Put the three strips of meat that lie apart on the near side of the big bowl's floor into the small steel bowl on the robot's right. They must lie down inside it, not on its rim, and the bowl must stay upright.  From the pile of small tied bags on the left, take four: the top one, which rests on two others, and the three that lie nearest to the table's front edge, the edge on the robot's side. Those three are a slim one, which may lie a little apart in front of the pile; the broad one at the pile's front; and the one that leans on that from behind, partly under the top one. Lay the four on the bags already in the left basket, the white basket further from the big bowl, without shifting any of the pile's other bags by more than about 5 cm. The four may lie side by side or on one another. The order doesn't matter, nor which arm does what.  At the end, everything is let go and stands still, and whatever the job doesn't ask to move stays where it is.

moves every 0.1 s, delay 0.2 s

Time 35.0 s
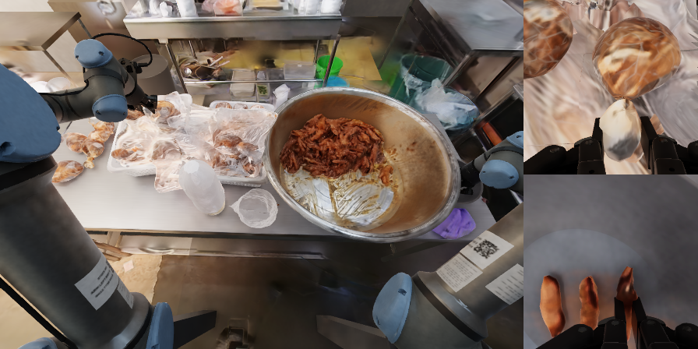C559 R695703349500600500487500401023 L385646410491593536599504515044

L500499500500500500505
hold
hold
hold
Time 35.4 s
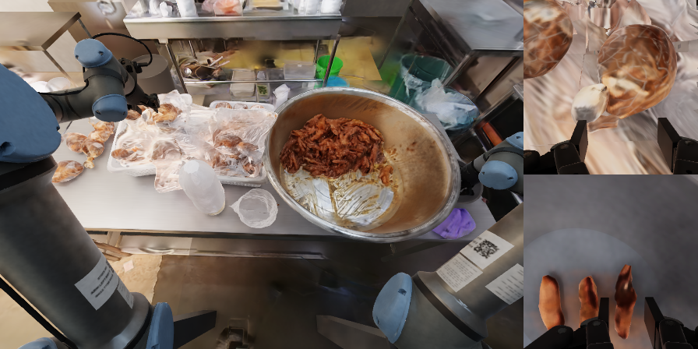C559 R694703349500600500487500401029 L385646410491593536599504515056

R501486500 L500488496
R501474500 L501477492
R500454500 L490466483499504501500
R500445500 L478464478498507502500
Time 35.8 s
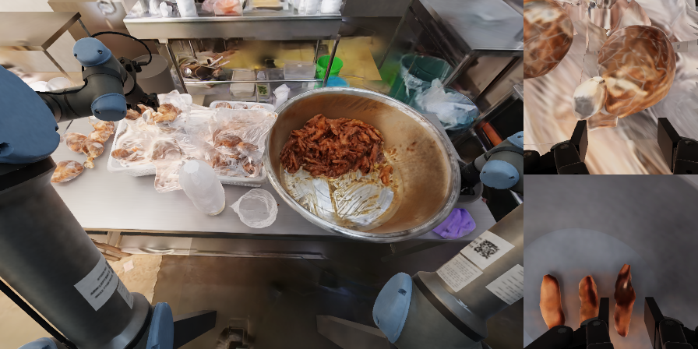C559 R695699349500600500487500401029 L385642409491593536599504515056

R500432500500500500514 L453478477496514504500
R500427500500500500514 L438494481495519506500
R501425501500500500526 L425508483494522507500
R501427501500500500515 L426510484494522506500
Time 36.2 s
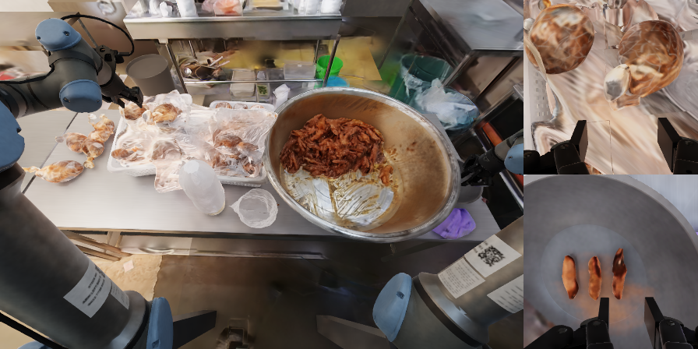C559 R694673349499600500487500401042 L368633401492594533599510496056

R501444501500500499518 L426513484493521506500
R500459501500500499507 L427514484493521506500
R500481501500500500505 L427517483494521506500
R500491501 L427518482494522506500
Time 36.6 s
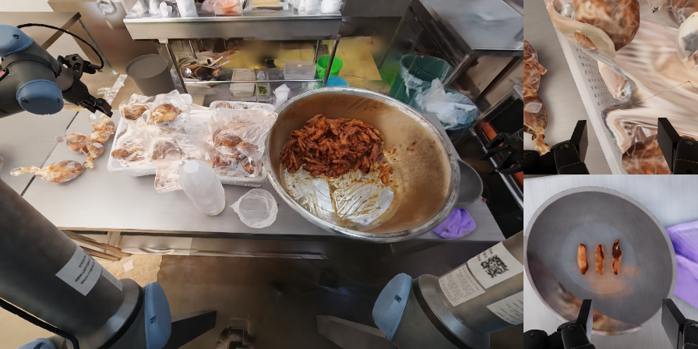C559 R695655349500600500487500401061 L344636396492596528595516472056

L428521483494522506495
L429522483494521506495
L428523483494521506495
L428522482493521506500
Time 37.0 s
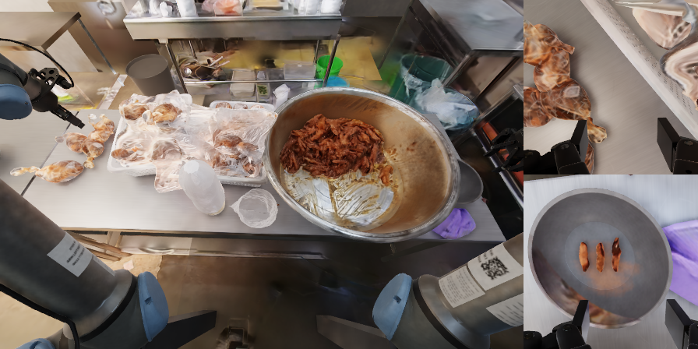C559 R695653349499600500487500401061 L317643389492597523582520446052

L428523482493522506500
L429523482494521506500
L429523482494521506500
L428523483494521506500
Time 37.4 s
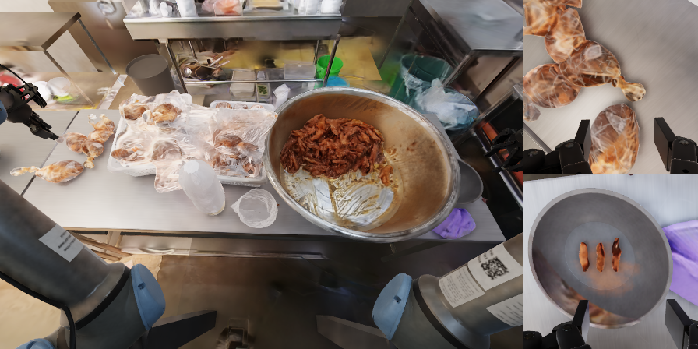C559 R695653349499600500487500401061 L288651382489598518559521422051

L428523482493521506500
L428524482494521506500
L430526483493522506500
L431530484493523506500
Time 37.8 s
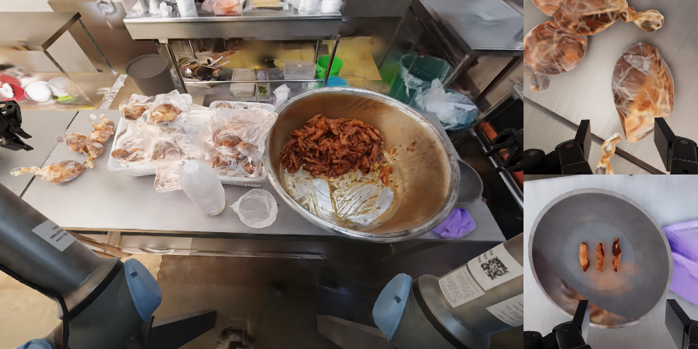C559 R695653349499600500487500401061 L265657377486598514538518409051

L444540490495517505500
L456550494497510503500
L476546499499503501500
L486536500
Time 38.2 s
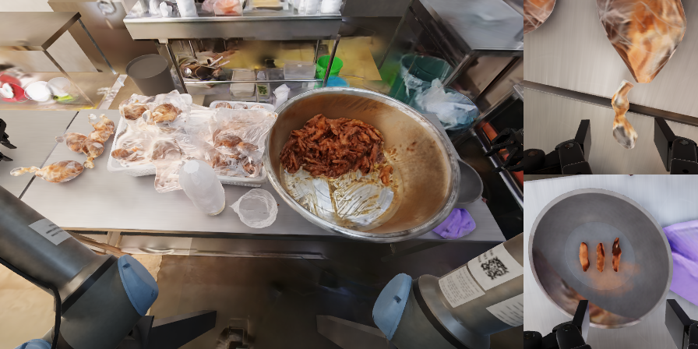C559 R695653349499600500487500401061 L243670373482598511516514402051

L497520500
L498510500
L500503499
L500503499
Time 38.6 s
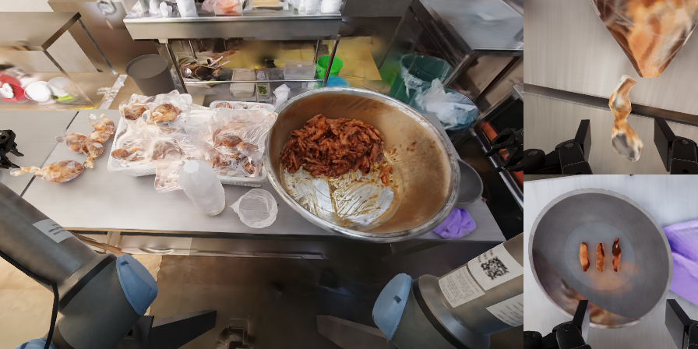C559 R695653349499600500487500401061 L240678373482598511515514402051

L500503499
L500503499
L500502500
hold
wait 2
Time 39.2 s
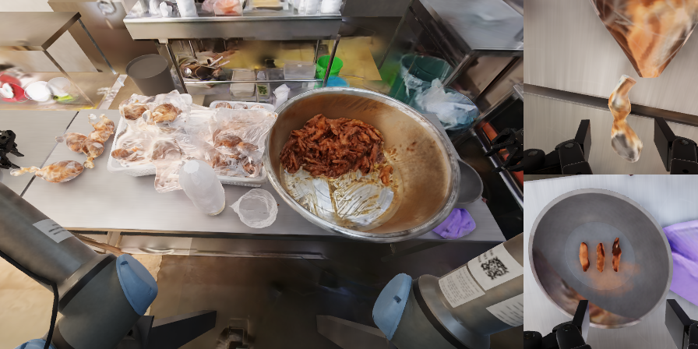C559 R695653349499600500487500401061 L240679373482598511515514402051

hold
L497511501
L493522502
L490534503
L490537503
L492532503
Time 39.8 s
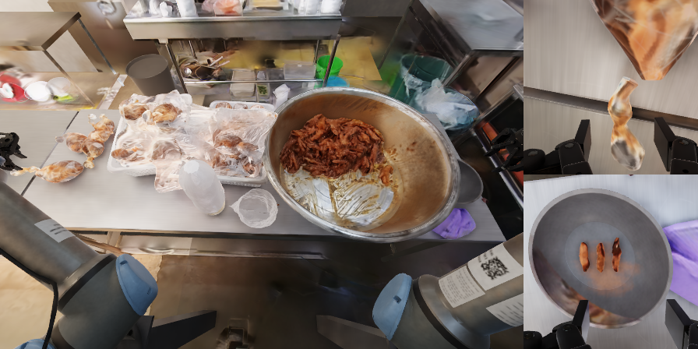C559 R695653349499600500487500401061 L238686374482598511515513402051

L494525503
L496518503
L497517502
L498510501500500500460
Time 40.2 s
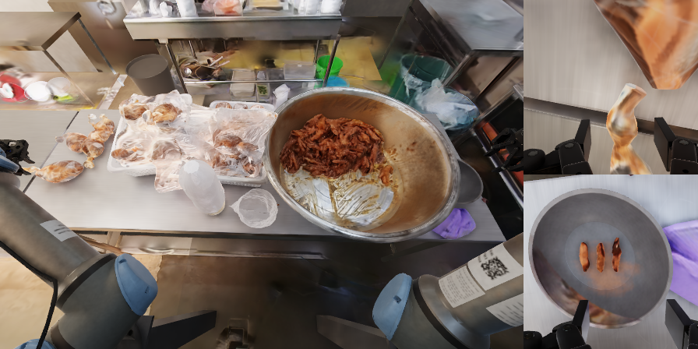C559 R695653349499600500487500401061 L236696375482598511515513402051

L499506501500500500460
L499501501500500500460
L500501500500500500467
L500500500500500500475
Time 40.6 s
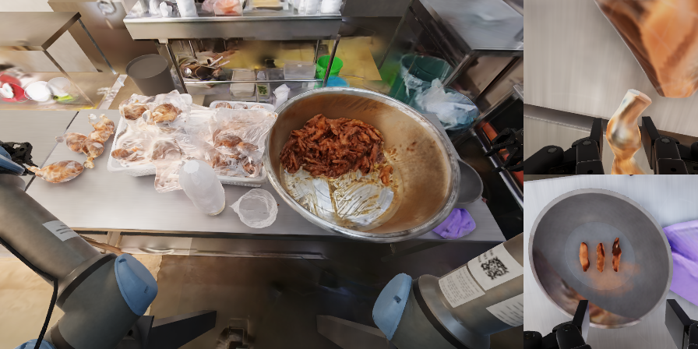C559 R695653349499600500487500401061 L235699375482598511515513402025

L500500500500500500475
L500499500500500500475
hold
hold
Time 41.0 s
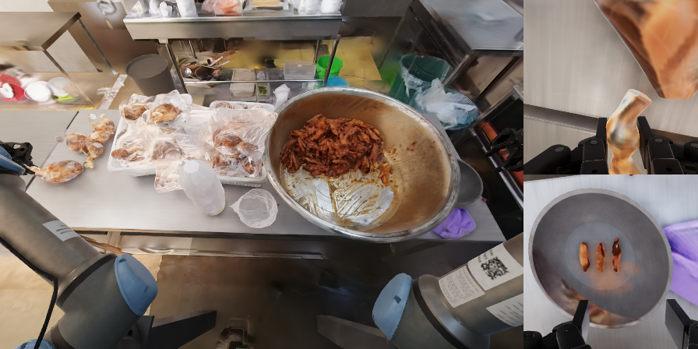C559 R695653349499600500487500401061 L235699375482598511515513402025

L500488500
L500478501
L505465501
L509459502
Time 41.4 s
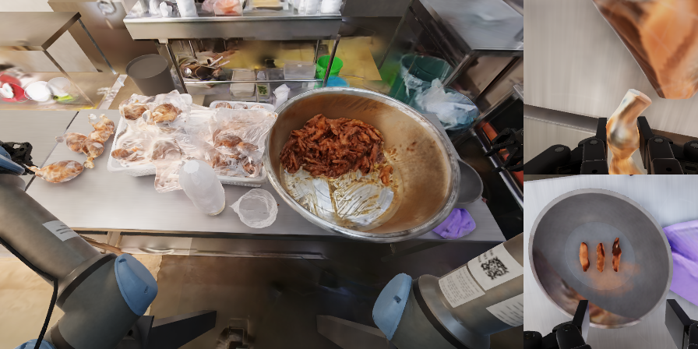C559 R695653349499600500487500401061 L235696375483598510515513402025

L520453504
L526451505
L534450506
L537451507
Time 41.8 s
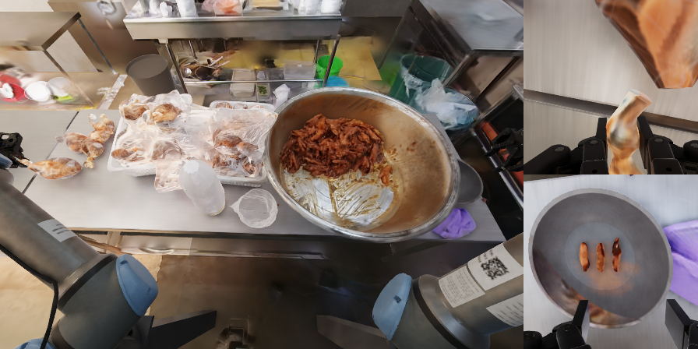C559 R695653349499600500487500401061 L241681376483598511515513402025

L543451508500505500490
L547450508499510500490
L553449508498514499490
L556448509497515499490
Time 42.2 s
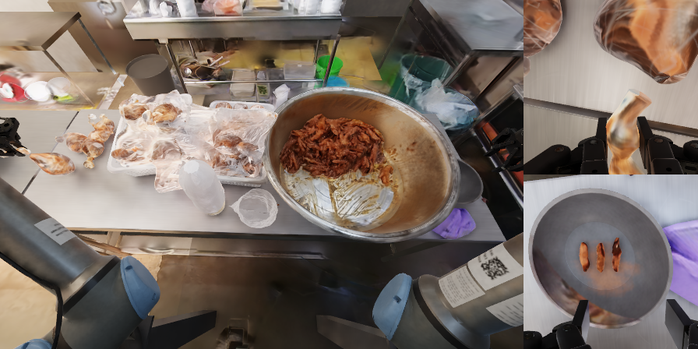C559 R695653349499600500487500401061 L256664378484598511510513401025

L558447509497515499490
L558447509498515499490
L557447508498515499490
L558448509498516499490
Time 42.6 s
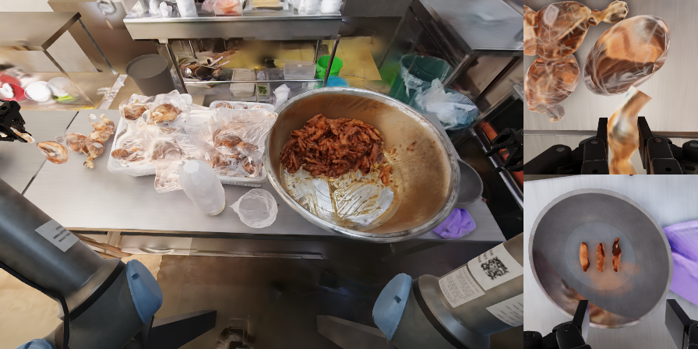C559 R695653349499600500487500401061 L277645381487599510491509401024

L559450509497516499490
L561452509497515499490
L564459509497515499490
L567464509498516499490
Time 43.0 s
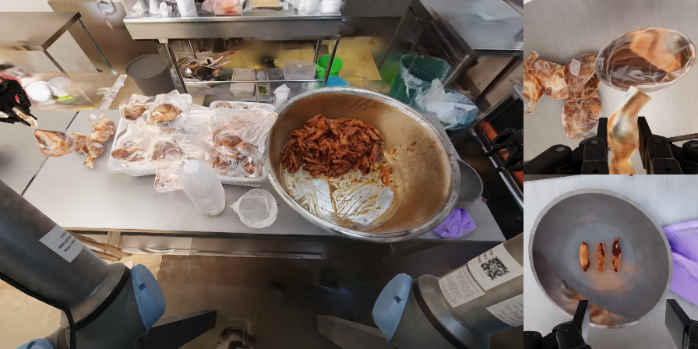C559 R695653349499600500487500401061 L302625385491599509470506405024

L568474509498516499490
L567480510498515499490
L567489510498514499490
L568493510498514499490
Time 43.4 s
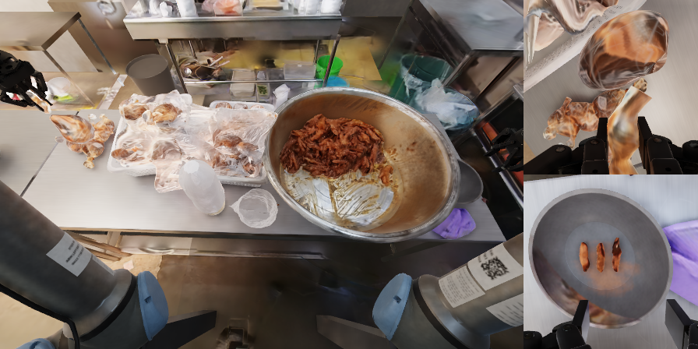C559 R695653349499600500487500401061 L326617389494600507452503412024

L569498509498514499490
L569500510497514499490
L569502509497514499490
L569501509498514499490
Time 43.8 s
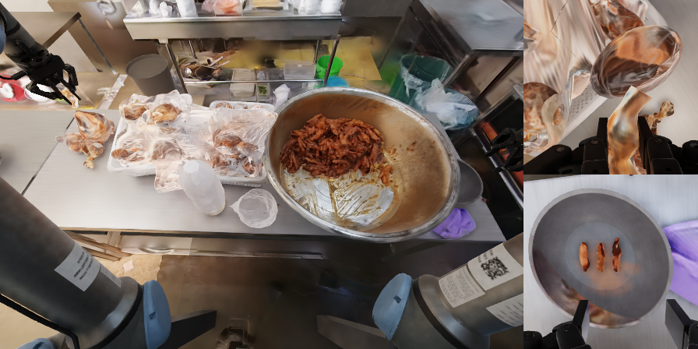C559 R695653349499600500487500401061 L351616392497600505438502422024

L568501509498514499490
L568501509498514499490
L568502510498514499490
L568504510498514499490
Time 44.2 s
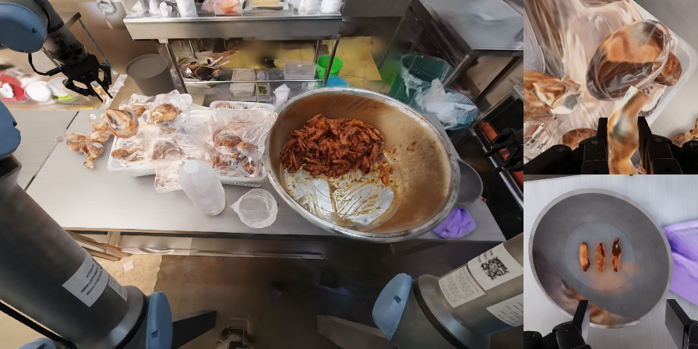C559 R695653349499600500487500401061 L373617395498600503426500432024

L555514508498511499490
L543524506498509499490
L522529503499504499490
L511527502
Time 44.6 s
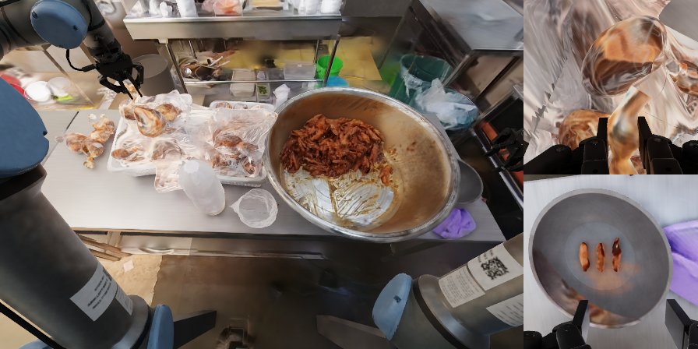C559 R695653349499600500487500401061 L393621398500600500417500444024

L502516500
L501507500
hold
hold
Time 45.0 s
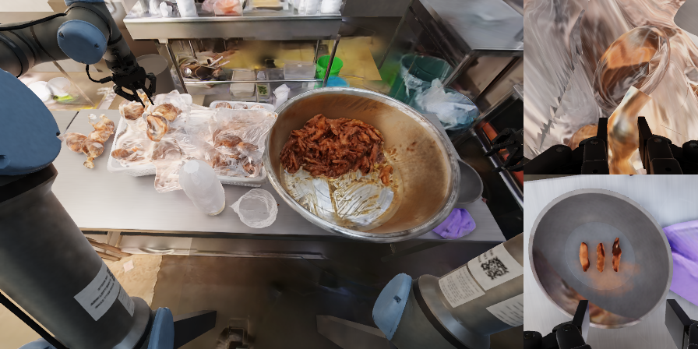C559 R695653349499600500487500401061 L396628399500600500416500445024

hold
L495508503
L490516506
L481521510
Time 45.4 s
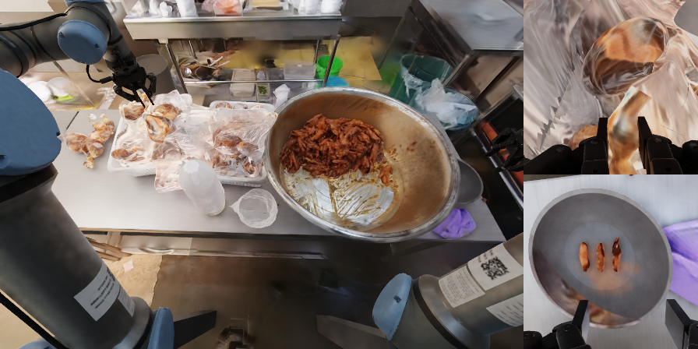C559 R695653349499600500487500401061 L396629399500600500416500445024

L478520511
L473515513
L472512514
L471509515
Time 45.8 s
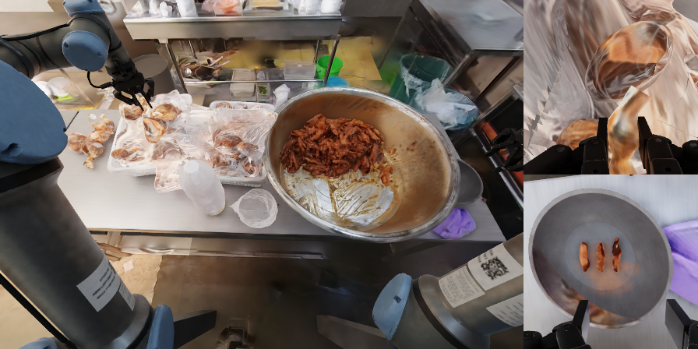C559 R695653349499600500487500401061 L387636403500600500416500445024

L471509515
L471509514
L471510514
L472511514
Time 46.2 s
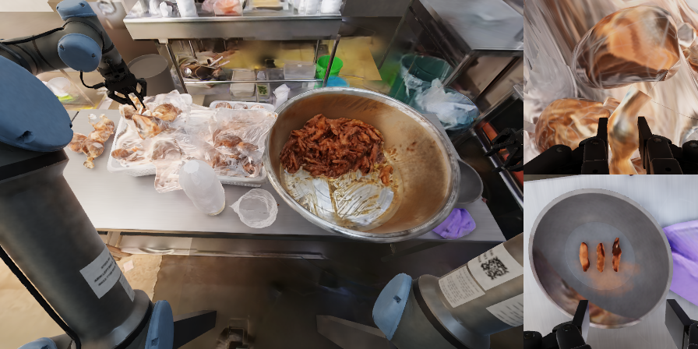C559 R695653349499600500487500401061 L377639409500600500416500445024

L472512514
L472514513
L473515513
L474517513
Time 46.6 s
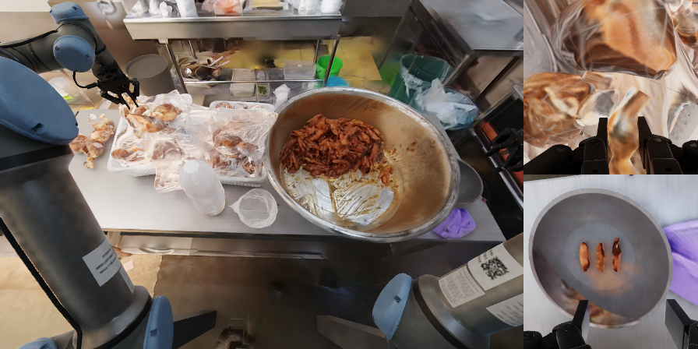C559 R695653349499600500487500401061 L367643414500600500416500445024

L476517512
L477519511
L478519510
L481518509
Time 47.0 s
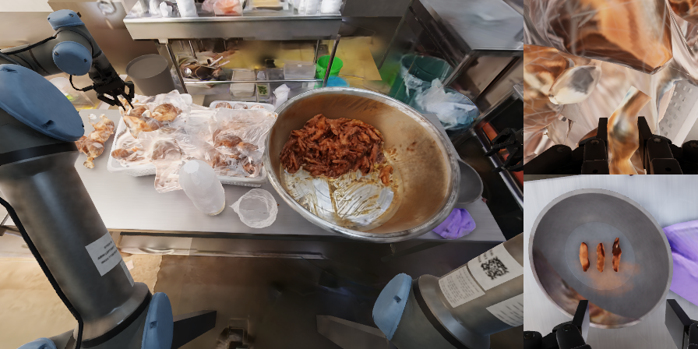C559 R695653349499600500487500401061 L360649417500600500416500445024

L483515508
L490509505500500500533
L495504502500500500533
L499501500500500500533
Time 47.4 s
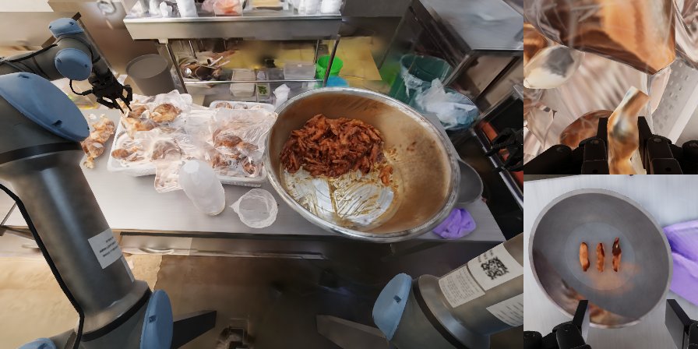C559 R695653349499600500487500401061 L354654420500600500416500445024

L500501500500500500523
L500501500500500500510
hold
hold
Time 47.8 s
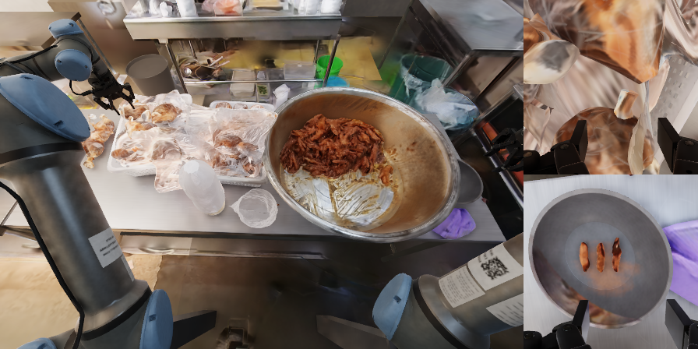C559 R695653349499600500487500401061 L354654420500600500416500445056

hold
L500490500
L500480500
L500461499
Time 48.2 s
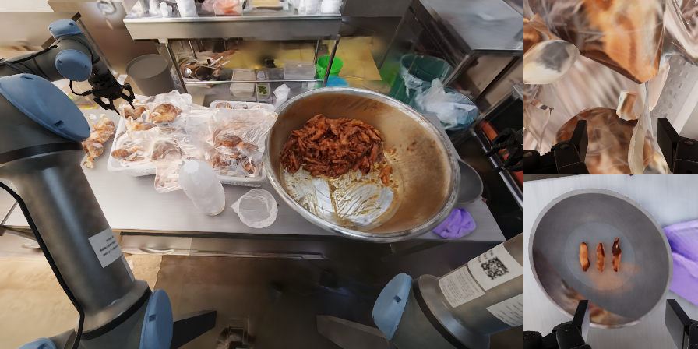C559 R695653349499600500487500401061 L354654420500600500416500445056

L500450498
L502438494501500500506
L503435491501500500506
L504435488500500500511
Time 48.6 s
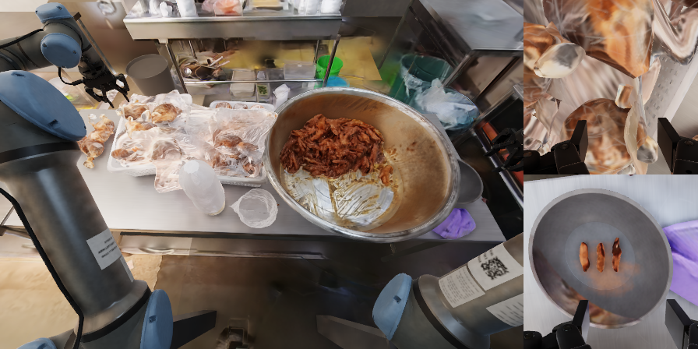C559 R695653349499600500487500401061 L354639419501600499416500445057

L504440487500500501505
L503454489500500501507
L502465492
L501482497
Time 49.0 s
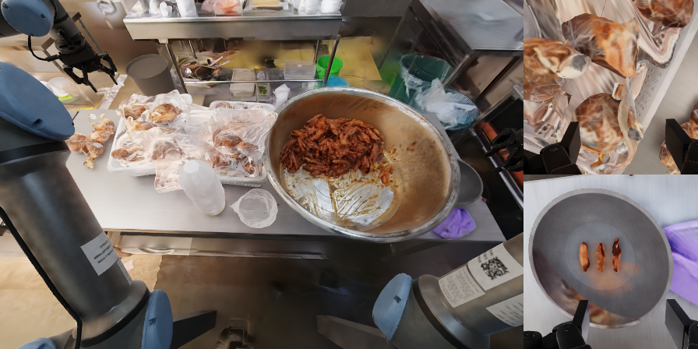C559 R695653349499600500487500401061 L355617415500600499416500445068

L500491499
L500497500
L500497500
L500497500
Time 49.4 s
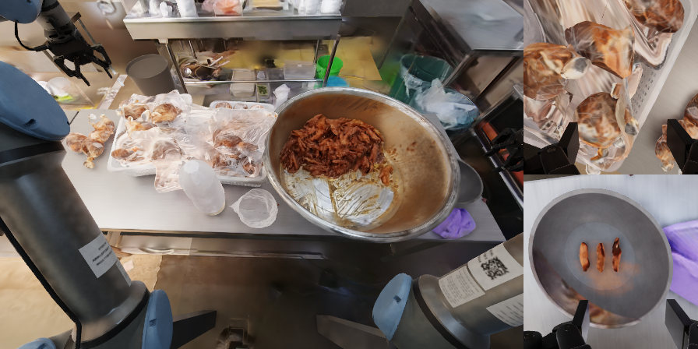C559 R695653349499600500487500401061 L356615414500600499416500445069

hold
hold
hold
hold
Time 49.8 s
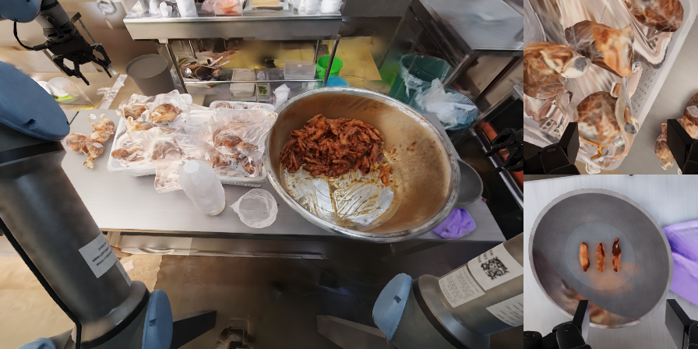C559 R695653349499600500487500401061 L356614414500600500416500445069

hold
hold
hold
hold
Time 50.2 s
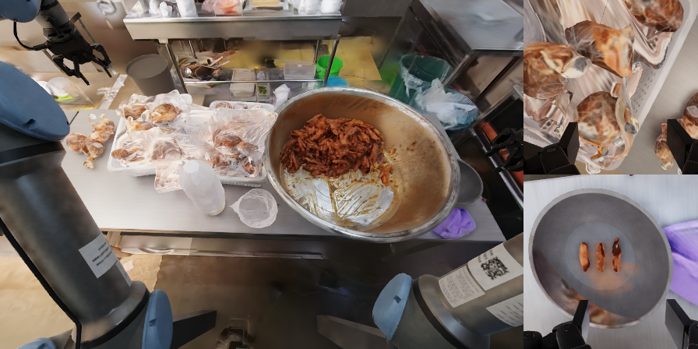C559 R695653349499600500487500401061 L356614414500600500416500445069

hold
hold
hold
hold
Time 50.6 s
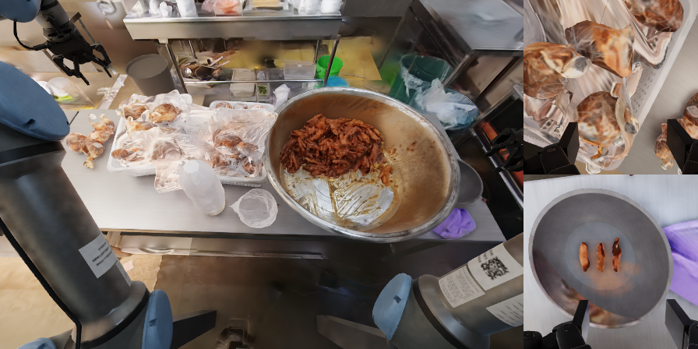C559 R695653349499600500487500401061 L356614414500600500416500445069

hold
hold
hold
hold
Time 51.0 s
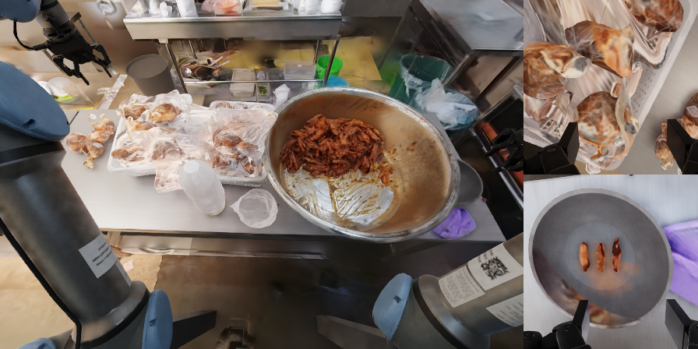C559 R695653349499600500487500401061 L356614414500600500416500445069

done
